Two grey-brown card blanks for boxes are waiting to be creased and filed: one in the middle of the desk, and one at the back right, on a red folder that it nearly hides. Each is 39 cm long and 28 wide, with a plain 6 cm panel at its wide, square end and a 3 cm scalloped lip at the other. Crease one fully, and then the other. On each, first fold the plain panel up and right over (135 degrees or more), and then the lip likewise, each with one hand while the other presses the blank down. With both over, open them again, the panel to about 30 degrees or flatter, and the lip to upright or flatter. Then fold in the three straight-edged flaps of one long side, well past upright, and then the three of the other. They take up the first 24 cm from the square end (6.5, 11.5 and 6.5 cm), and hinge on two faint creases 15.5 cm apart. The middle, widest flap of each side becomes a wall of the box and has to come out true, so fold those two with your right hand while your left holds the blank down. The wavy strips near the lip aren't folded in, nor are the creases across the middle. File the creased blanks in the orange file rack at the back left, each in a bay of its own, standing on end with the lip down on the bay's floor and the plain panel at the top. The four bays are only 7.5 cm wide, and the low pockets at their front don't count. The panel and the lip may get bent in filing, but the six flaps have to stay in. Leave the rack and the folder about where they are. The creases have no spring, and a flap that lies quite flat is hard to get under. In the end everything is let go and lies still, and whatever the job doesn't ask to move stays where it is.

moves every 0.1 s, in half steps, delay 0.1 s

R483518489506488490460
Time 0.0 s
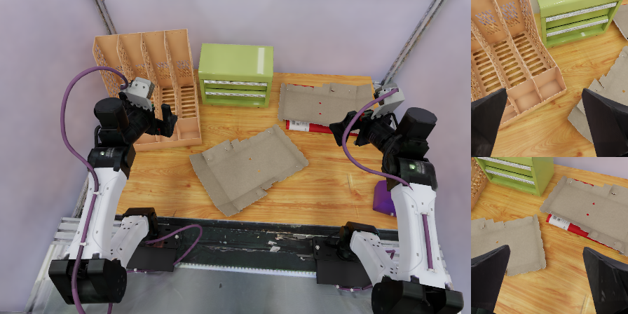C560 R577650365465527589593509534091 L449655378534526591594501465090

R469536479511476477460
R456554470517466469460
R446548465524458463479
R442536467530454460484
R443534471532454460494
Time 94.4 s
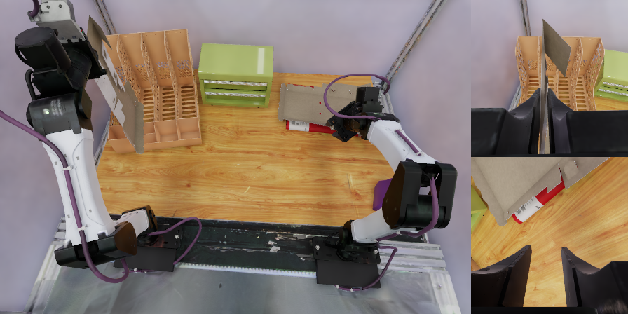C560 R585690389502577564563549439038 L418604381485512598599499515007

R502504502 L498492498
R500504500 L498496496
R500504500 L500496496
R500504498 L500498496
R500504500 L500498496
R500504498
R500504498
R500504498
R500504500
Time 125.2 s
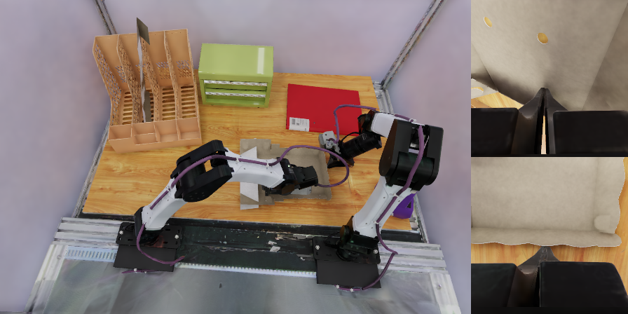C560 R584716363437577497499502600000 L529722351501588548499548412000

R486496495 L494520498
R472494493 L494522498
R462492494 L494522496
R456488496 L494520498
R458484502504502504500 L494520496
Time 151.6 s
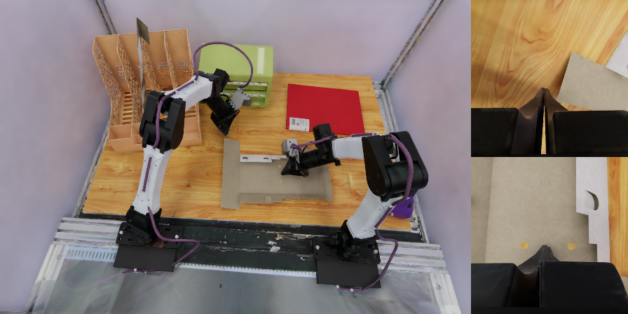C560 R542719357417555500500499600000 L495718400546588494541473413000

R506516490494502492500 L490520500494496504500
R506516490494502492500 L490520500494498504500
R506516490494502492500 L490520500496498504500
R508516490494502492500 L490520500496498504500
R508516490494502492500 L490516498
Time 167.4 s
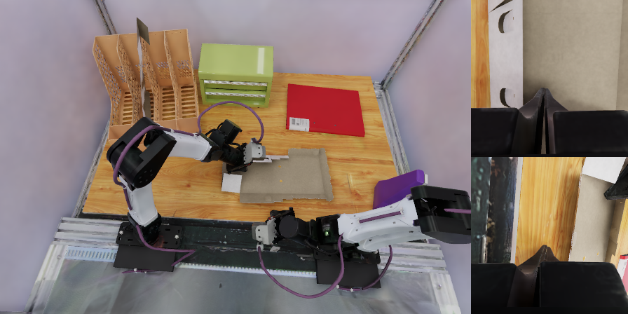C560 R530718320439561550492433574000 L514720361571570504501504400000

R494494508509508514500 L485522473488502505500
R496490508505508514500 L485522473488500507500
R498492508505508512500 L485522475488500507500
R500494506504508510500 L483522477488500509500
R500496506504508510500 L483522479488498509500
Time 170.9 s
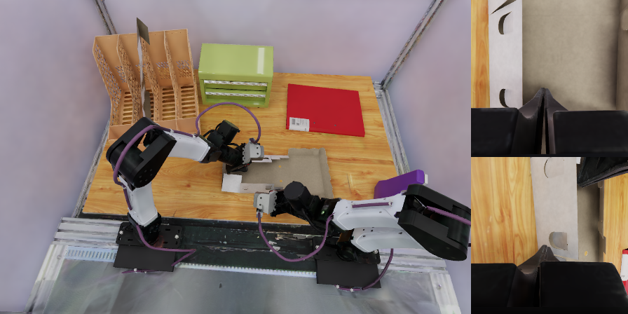C560 R530715339437558551509440580000 L514720361574568503501504400000

R477516521445470523500 L485518483491498510500
R478520509445470525500 L485518483490498508500
R476516503445470529500 L485518483490498508500
R476502493463474524500 L485518483491498510500
R475494487479478519500 L485518481491498510500
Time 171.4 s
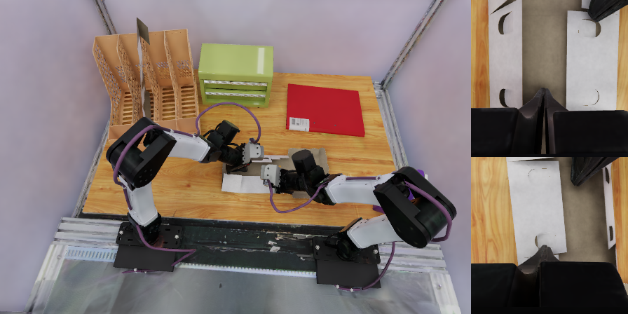C560 R530718347426562528511470595000 L514720361574568503501504400000

R477492481491482512500 L492490492491498510500
R481492485494486508500 L500464502491498510500
R486494491496488504500 L506438510490498508500
R488496495498490504500 L511436515496498504500
R506472498500492502500 L519438523
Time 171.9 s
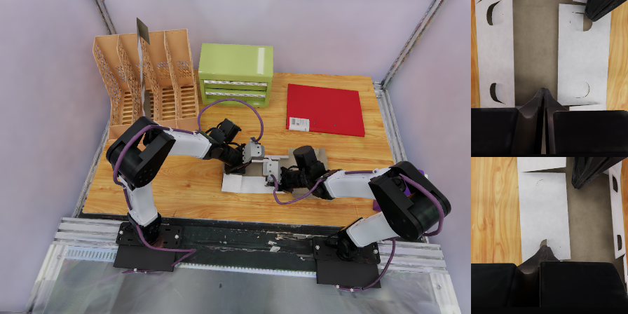C560 R528718346422559520507477597000 L513720358569572499501497400000

R526446499 L526440531512500491500
R538434502 L530442537515500487500
R553442521494498502500 L536438542519500485500
R564470531480496501500 L538438546521500483500
R559500525472496497500 L538436546521500483500
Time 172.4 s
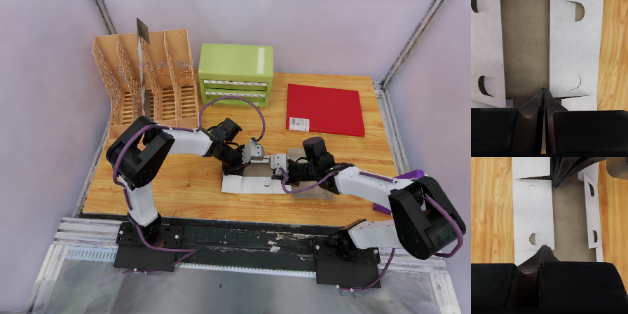C560 R533707349420556519506476597000 L510720356565576493501490401000

R559520519468492500500 L534430542519488479500
R555530509468488502500 L524432533515474477500
R544526508472488503500 L515448521509472480500
R534534502474490503500 L505464514505464482500
R515538487474488505500 L498476508499458482500
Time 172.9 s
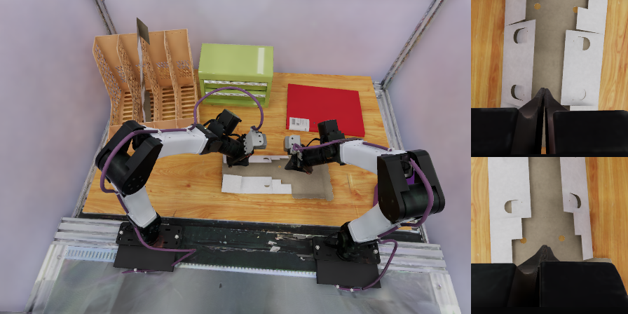C560 R545711359420559510507492599000 L515708361573568505509497400000

R505540482480490505500 L496476506499450480540
R503538484486494505500 L500464510501446476540
R501536486492498504500 L503454516503444474540
R500540490 L499454518503444472534
R502536490 L489460519501442472530
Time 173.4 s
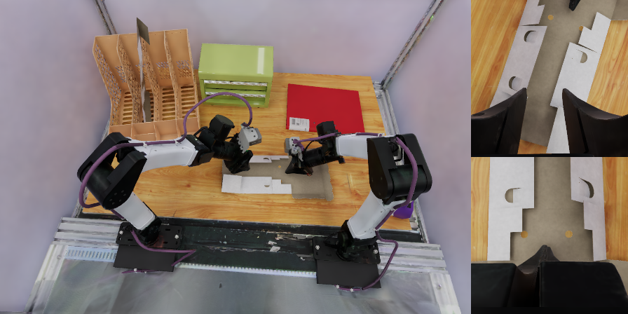C560 R545718358419559501502500600000 L514703360576560523534492406049

R503526486 L479468515501442474517
R507520482 L471476513501442474500
R509520480494500496500 L465480512503440474500
R509520480494500496500 L461488512503440472500
R509520480494500496500 L459490512503440472500
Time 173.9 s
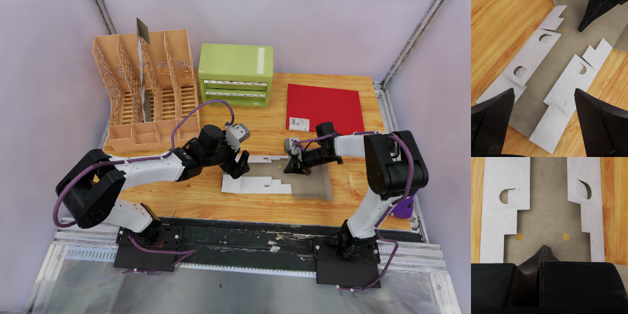C560 R545719359417556501501499600000 L509698359573551545559485421072

R509520480494502496500 L459490514503440470500
R509520480492502494500 L459488516503438470500
R509520484492502492500 L457488516505438470500
R509520484492502490500 L453488514505438470500
R509520484492502490500 L451490514505436470500
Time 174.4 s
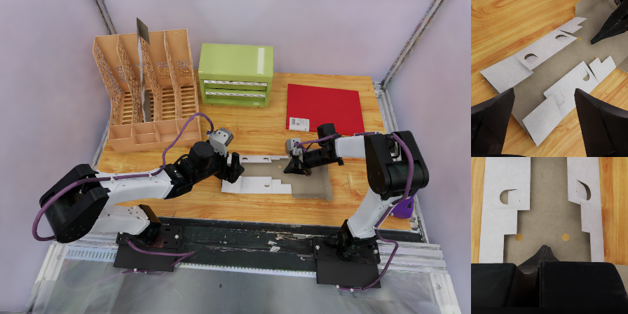C560 R545719359416554502501498600000 L502698357563543564577474442072

R509520484492502490500 L447490515503436470500
R509520484492502490500 L447492515503434470500
R509520484492502490500 L441494513503434470500
R509520482492502490500 L440500511503434472500
R509520482492502490500 L436506509503434472500
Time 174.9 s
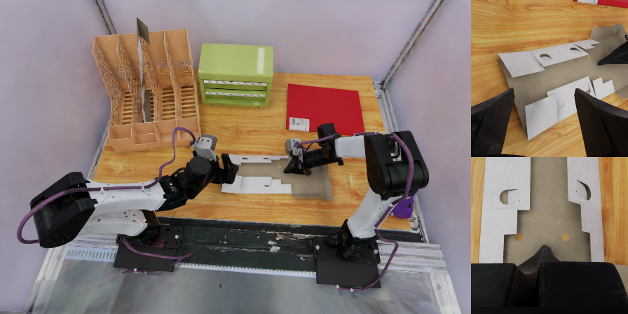C560 R545719359416554502501498600000 L495697356547536581586461467072

R509520482492502490500 L440516511501434474500
R509520484492502490500 L444528511501432474500
R509520484492502490500 L461542514501446482500
R509520484492502490500 L473550513504460490500
R509520484492502490500 L481544513508472492500
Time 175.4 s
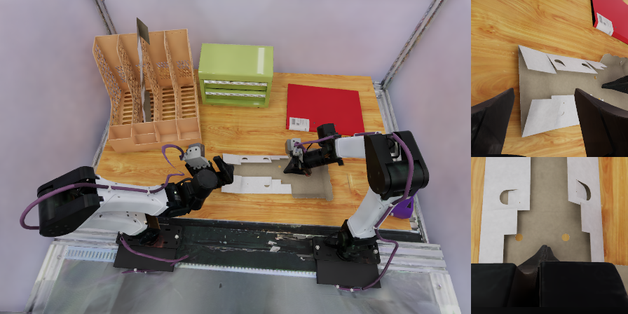C560 R545719359416554502501497600000 L491701356527534590587451493072

R509520484492502490500 L487526513509480490500
R509520482492502490500 L491512510509486490500
R509520482490502491500 L491508510510488492500
R509520482490502491500 L490510508510488494500
R509520484489502489500 L486516507508488498500
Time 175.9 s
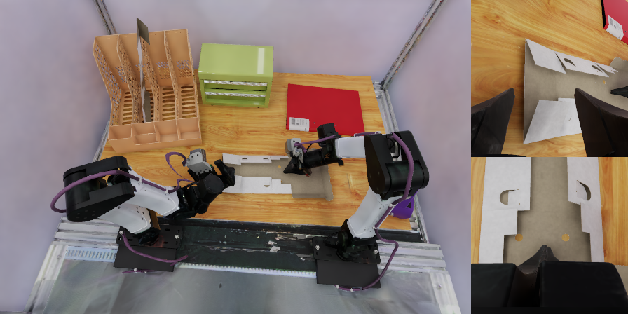C560 R544719359416554502501497600000 L492707356523533592585448498072

R509520484491502488500 L486518505506490500500
R509520484492502490500 L484514505506490500500
R511520483490502491500 L484512505506490500500
R511520483489502489500 L480510503506490500500
R509520484491502488500 L480506503506490500500
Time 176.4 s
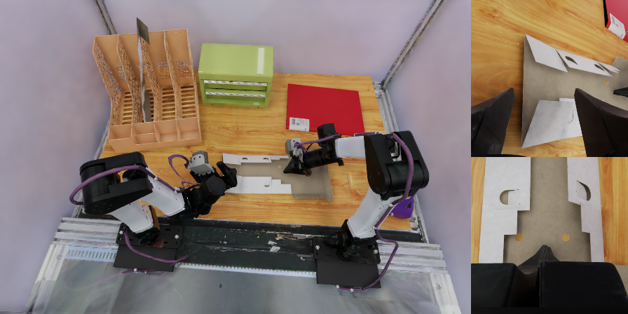C560 R544719359416554502501497600000 L493710357522533592585447498072

R509520484492502490500 L478502503506490500500
R511520483491502488500 L476504503506490502500
R511520483491502488500 L476506503506490504500
R509520484489502489500 L474508503506490504500
R511520483492502490500 L478506503504492504500
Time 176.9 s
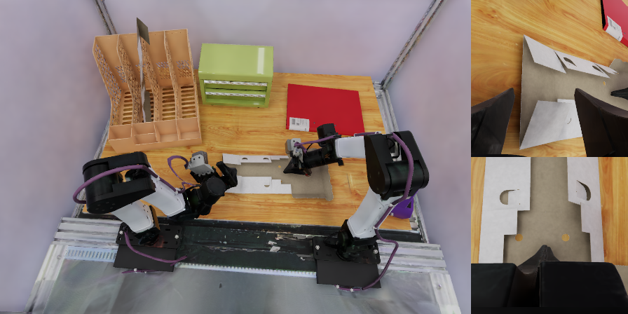C560 R544719359416554502501497600000 L493710357522531592584446498072

R511520483491502488500 L484502503504494502500
R511520483491502488500 L494496502
R509520484490502491500
R511520483492502490500
R511520483491502488500
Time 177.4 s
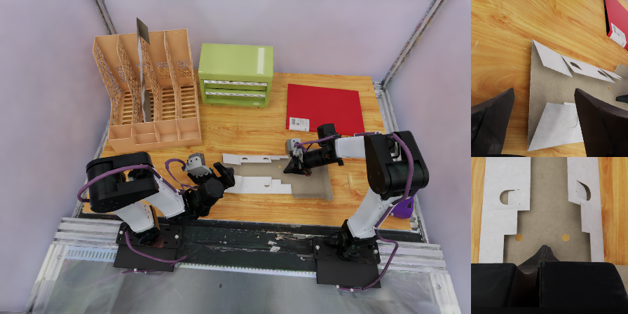C560 R544719359416554502501497600000 L490710357518529594584446500072

R509520484491502488500 L500504498
R509520484489502489500 L500504498
R511520483491502488500
R511520483489502489500 L500504498
R511518483492502490500
R511518483490502491500
R509518484492502490500
R509516486492502490500
R509516486492502490500
R509516486492502490500
R509516486492502490500
R509516486492502490500
R509516486492502490500
R509516486492502490500
R509516486492502490500
R509516486492502490500 L508508498499500518500
R509516486492502490500 L514516495500500532500
R511516485492502490500 L522518495500498546500
R511516485492502490500 L522514501503496552500
R509516486492502490500 L514514501505492556500
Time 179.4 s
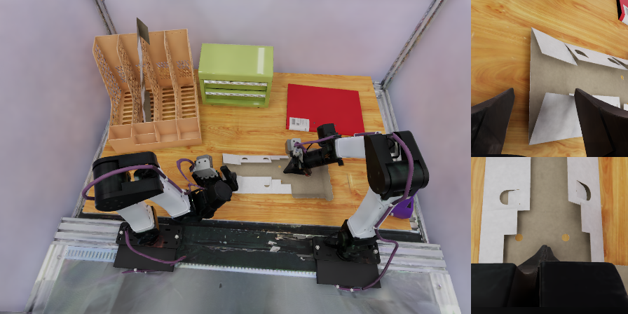C560 R544719359416554502501497600000 L493714355517534593591459498072

R509516486492502490500 L506516502507490560500
R509516486492502490500 L502518500507490562500
R509516486492502490500 L500514502507490562500
R511516485492502490500 L494508504506492544500
R509516486492502490500 L488502503505494528500
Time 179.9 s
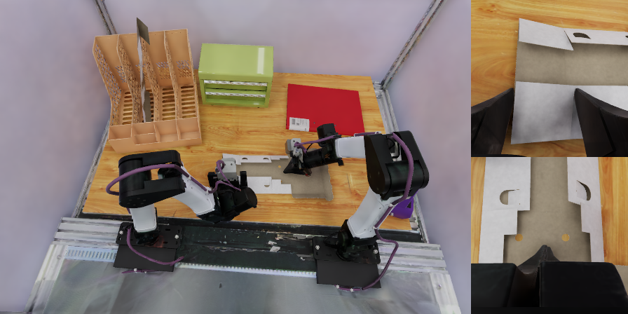C560 R544719359416554502501497600000 L498718354504536593600492499072

R509516486492502490500 L484502501503496514500
R509516486492502490500 L486500503500496510500
R509516486492502492500 L504500504500496510500
R509516486492502490500 L520502503500496510500
R509516486492502490500 L520502503500496508500
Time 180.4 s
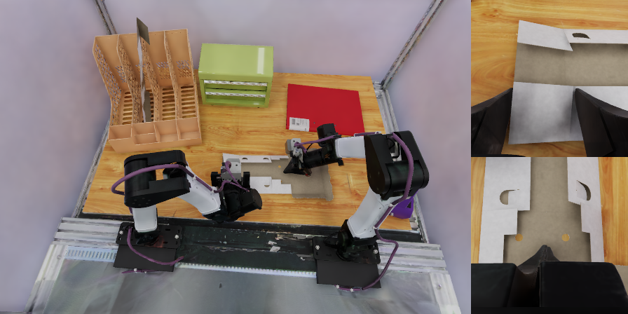C560 R544719359416554502501497600000 L499718355500535594600498500073

R509516484492502490500 L514504501
R509516486492502492500 L518500499
R509516486492502492500 L524496499494500494500
R509516484492502492500 L530492499494502494500
R509516484492502490500 L536486498496502492500
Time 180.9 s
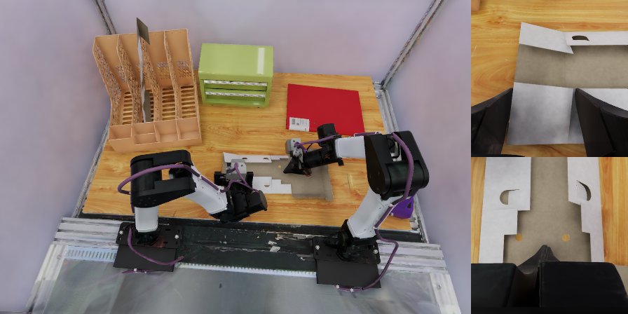C560 R544719359416554502501497600000 L499717355496533594600505502073

R509516486492502492500 L540484498495502488500
R509516484492502492500 L546480500497500486500
R509516486492502492500 L544482500497500484500
R509516484492502492500 L544484500499500482500
R509516484492502492500 L542484500499500478500
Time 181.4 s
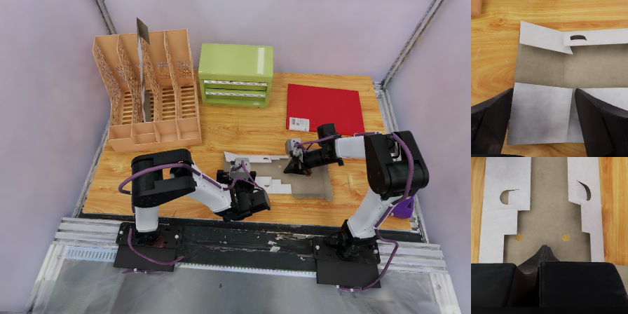C560 R544719359416554502501497600000 L500716355494534594599511502073

R509516484492502492500 L542486500499500478500
R509516486492502492500 L516464499499500478500
R509516486492502492500 L492442498499502476500
R509516486492502492500 L486444501500502464500
R509516486492502492500 L480454503502500456500
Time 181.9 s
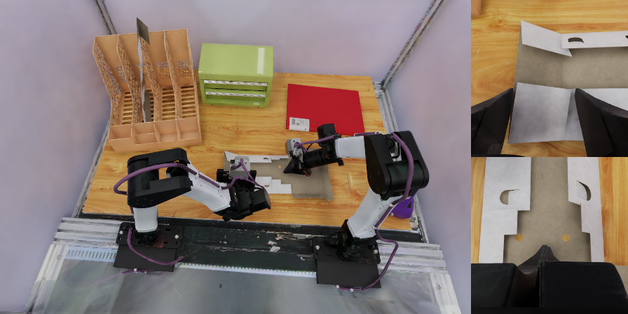C560 R544719359416554502501497600000 L500713354497535593600506501073

R509516484492502492500 L482478509502498454500
R509516484492502492500 L487494511502500454500
R509516486492502492500 L489492515501498448500
R509516484492502490500 L493484516503498444500
R509516486492502492500 L501478518505498440500
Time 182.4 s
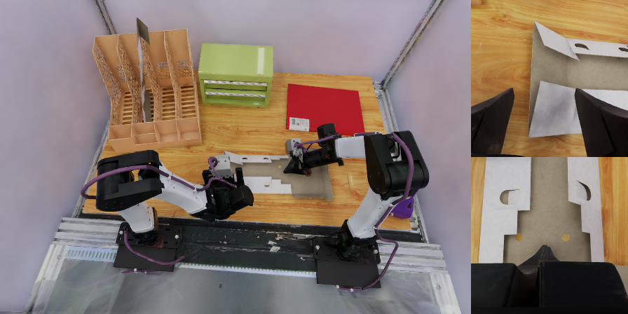C560 R544719359416554502501497600000 L495712354506536593598482501073

R509516486492502492500 L501478518505498438500
R509516486492502492500 L503480516505498444500
R509516486492502492500 L507480516505498448500
R509516484492502492500 L513476513506498458500
R509516486492502492500 L511478511504498468500
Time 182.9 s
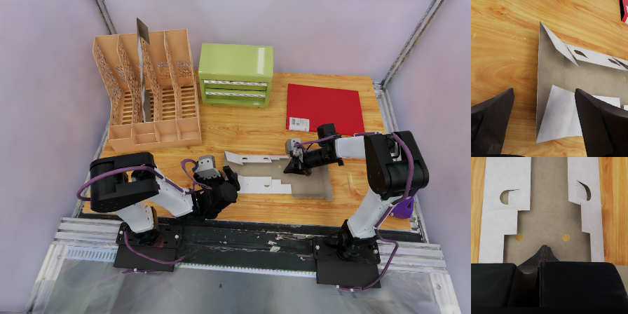C560 R544719359416554502501497600000 L493712355514533593591458501073

R509516486492502492500 L506482510503498480500
R509516486492502492500 L500486510501498486500
R509516486492502492500 L496490508502496490500
R509516486492502492500 L494492508502496492500
R509516486492502492500 L494492506502498494500
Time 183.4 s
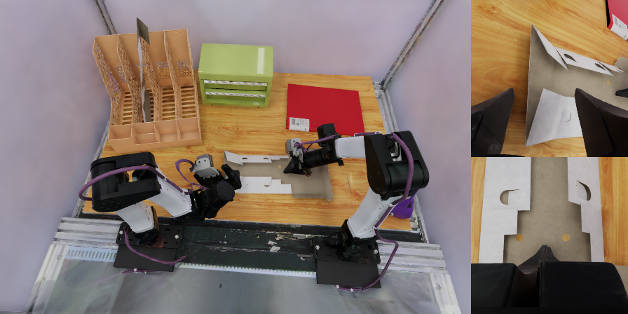C560 R544719359416554502501497600000 L495711356517531593586450501073

R509516486492502490500 L496494504
R509516486492502492500 L498494502
R509516486492502492500 L502494500
R509516486492502492500 L502494500
R509516486492502492500
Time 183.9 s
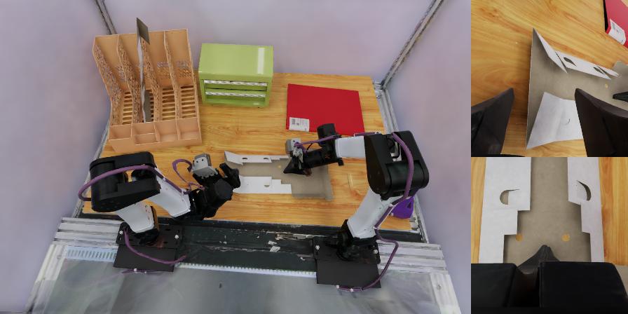C560 R544719359416554502501497600000 L494710356517530594585447501073

R509516486492502492500
R509516486492502492500
R509516486492502492500
R509516486492502492500
R509516486492502492500 L516516503
R509516486492502492500 L534528506
R509516486492502492500 L546524506
R509516486492502492500 L556504505
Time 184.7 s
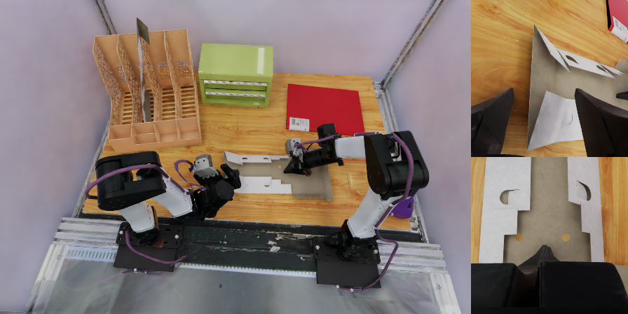C560 R544719359416554502501497600000 L495713356516532593587450502073

R509516486492502492500 L548478508506498498494
R509516486492502492500 L534478502508496510494
R509516486492502492500 L516486499509494524489
R509516486492502492500 L504490500510492532493
R509516486492502492500 L500496502510492538488
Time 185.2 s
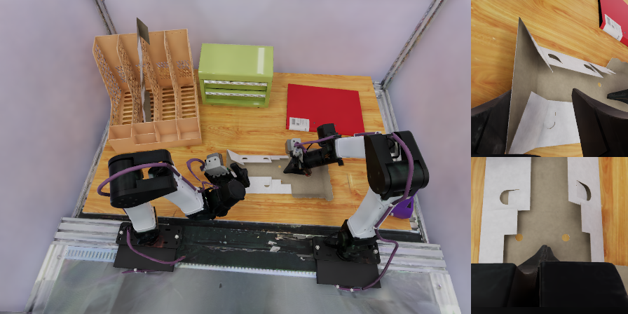C560 R544719359416554502501497600000 L503710357517530594587451500064

R509516486492502492500 L498500502512492541488
R509516484492502492500 L500504502512492543488
R509516486492502492500 L500508500514492543488
R509516484492502492500 L502508502517492551488
R509516484492502492500 L504508502519492557488
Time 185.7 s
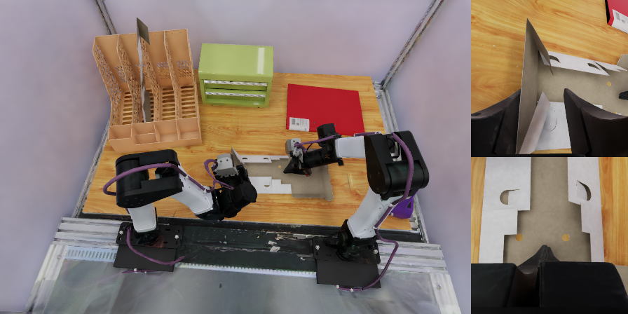C560 R544719359416554502501497600000 L505710357510527596594467500044

R509516486492502492500 L500506502521492559488
R509516486492502492500 L490506500521492559488
R509516486492502492500 L484502501516494545488
R509516486492502490500 L486498501512494531488
R508500490492502492500 L492492502509494518488
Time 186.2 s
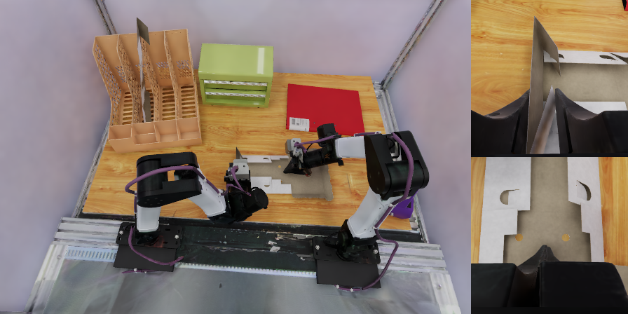C560 R544719359416554502501497600000 L506713357502522598600494499023

R506486494492502492500 L496492500509494512489
R504476496492502492500 L498494500508496510491
R504468500492502492500 L498494500506496510493
R498462506496502494500 L498496500506496508495
R495458512 L494498500504496508495
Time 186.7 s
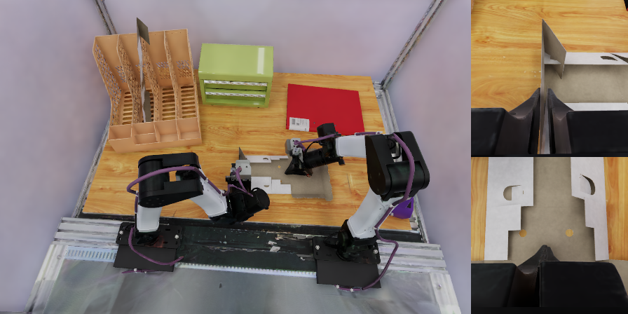C560 R546719358418557501502502600000 L506712358501520598600498500007

R491452516 L492500500504496506495
R487446523506500504500 L494500500502498504495
R483440527510498508500 L494500500502498502504
R480436533512498509500 L496500502
R478438535515498511500
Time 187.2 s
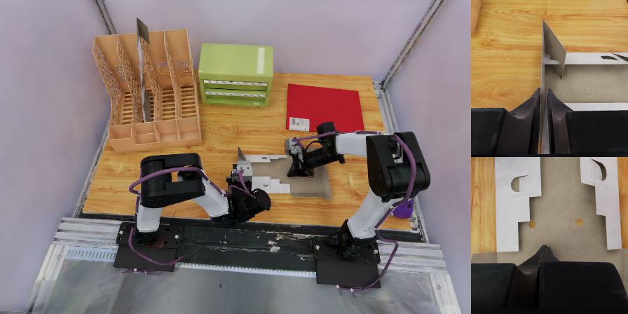C560 R547719355422562497503509600000 L505711358498517598600501501006

R478438537519498513500
R476440539519498513500 L502504500
R476440539521498515500 L502504500
R476440539521498515500 L502504500
R476440541521496515500 L502504500
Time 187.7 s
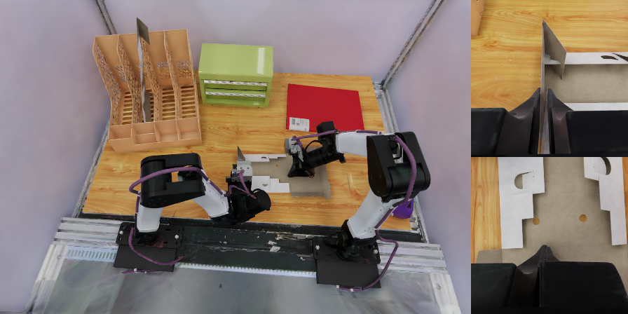C560 R548718355422563497504510599000 L504711358498517599600502502007

R476446537519496515500 L502504500
R479462523513496513500 L502504498
R486482503504498510500 L502504498
R492496496500498506500 L502504498
R496500496 L502504498
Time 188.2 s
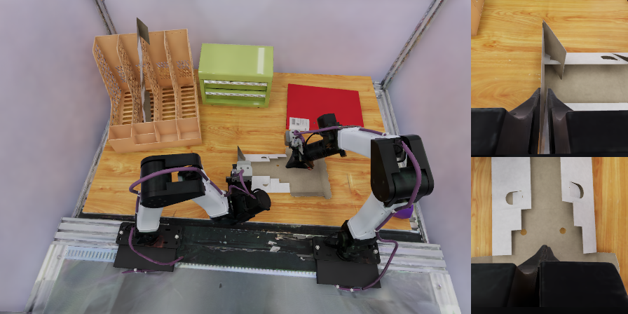C560 R545711360419559501502501600000 L505711358498517599600501502007

R498502496
R500504498
R502506498
R502506498
R502506496
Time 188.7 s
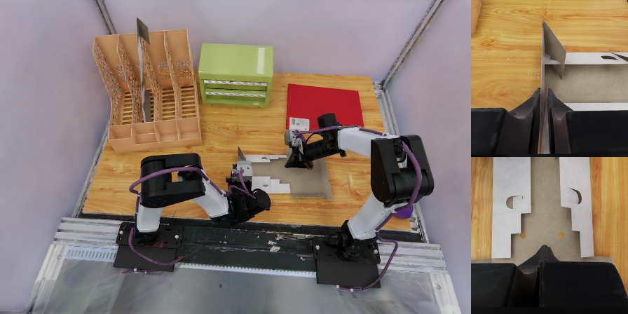C560 R544710360418558501502501600000 L505712358499517598600501501007

R502506496
R502506496
R502504496
R502504498
R502504498
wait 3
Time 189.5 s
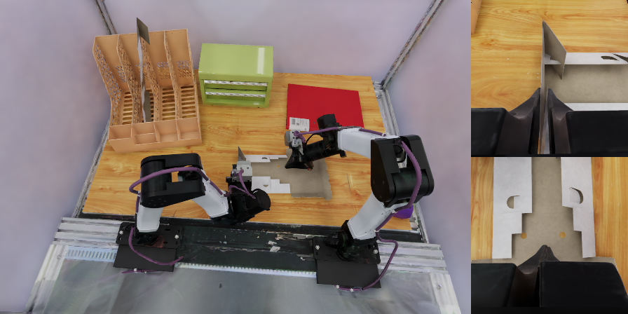C560 R545711360418558501502502600000 L505712358499517598600500501007

hold
R512486499497504486540 L494482506
R522470499497508472540 L492466510
R532456500496512460540 L489438517
R536442508498514456516 L489410525
R535452510498514460512 L489414525
R538464504494514460505 L487414525
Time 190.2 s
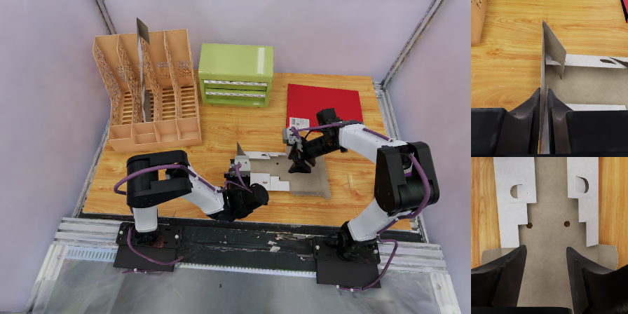C560 R547705360427568503505501600052 L504704359499517598600498501007

R540472498492514460500 L485420523498502508500
R542468500494514460500 L485416525498502510500
R544462504498514460500 L487402527498502506500
R546460506498514460500 L493394528
R548462504498514460500 L495392528
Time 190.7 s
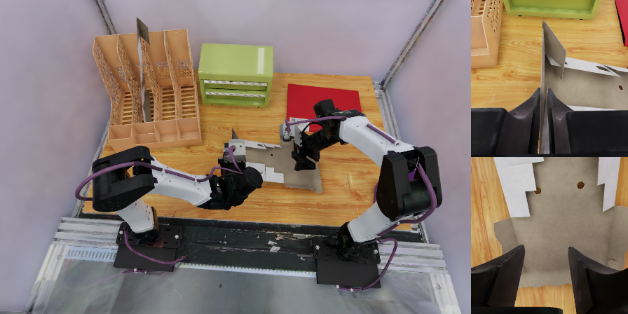C560 R551700359442581503511504599055 L500690364498518598600499502007

R552466503498514458500 L493394528
R554472501498514458500 L493396528500502506500
R556474501498514458500 L491398528502502506500
R546478504500512468500 L491394528
R534482504501508478500 L489392529502500504500
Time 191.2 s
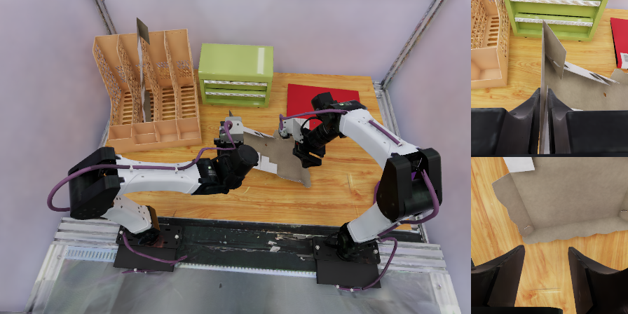C560 R558696359459591504517503599055 L498673369497518598600499503007

R524486505501506486500 L489388529
R516486507504504490500 L489386527504500502500
R513486511504504492500 L485390527
R513486511506504492500 L483392525504500504500
R509486512506502494500 L483388527
